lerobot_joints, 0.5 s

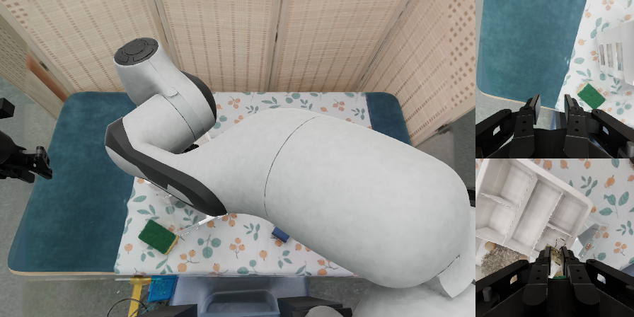R joints 14 10 24 -110 -5 120 36, 472 112 274, 0 0 -100, -64 -77 0, 13. L joints 30 -24 -6 -135 -3 111 -30, 390 415 356, 0 0 -100, 17 -99 0, 32. Camera 151 -25 872, 43 -1 -90, -6 -100 -1
{"right_j1.pos": 14.5, "right_j2.pos": 10.1, "right_j3.pos": 24.1, "right_j4.pos": -110.5, "right_j5.pos": -4.9, "right_j6.pos": 119.7, "right_j7.pos": 35.6, "right_grip.pos": 16, "left_j1.pos": 29.9, "left_j2.pos": -23.9, "left_j3.pos": -6.3, "left_j4.pos": -134.5, "left_j5.pos": -2.6, "left_j6.pos": 110.6, "left_j7.pos": -29.6, "left_grip.pos": 37}

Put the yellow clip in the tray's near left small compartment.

{"right_j1.pos": 14.7, "right_j2.pos": 10.9, "right_j3.pos": 24.0, "right_j4.pos": -109.7, "right_j5.pos": -5.0, "right_j6.pos": 119.6, "right_j7.pos": 35.3, "right_grip.pos": 0, "left_j1.pos": 29.9, "left_j2.pos": -23.9, "left_j3.pos": -6.3, "left_j4.pos": -134.5, "left_j5.pos": -2.5, "left_j6.pos": 110.6, "left_j7.pos": -29.6, "left_grip.pos": 37}
